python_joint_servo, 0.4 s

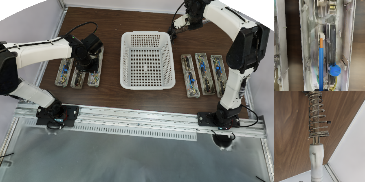R joints 24 118 106 -52 27 -83, 483 -269 160, 55 -27 -79, 83 26 49, 37. L joints -39 84 52 -50 -8 -39, 220 253 57, 18 3 -98, 2 -100 -3, 3. Camera -201 4 776, 40 1 -92, 5 -100 1
right.servo_j([0.421, 2.055, 1.853, -0.908, 0.478, -1.454])
right.gripper.move(0.037)
left.servo_j([-0.677, 1.471, 0.905, -0.880, -0.134, -0.684])
left.gripper.move(0.003)

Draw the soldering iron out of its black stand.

right.servo_j([0.370, 2.107, 1.799, -0.785, 0.422, -1.514])
left.servo_j([-0.675, 1.476, 0.851, -0.799, -0.130, -0.700])
left.gripper.move(0.000)
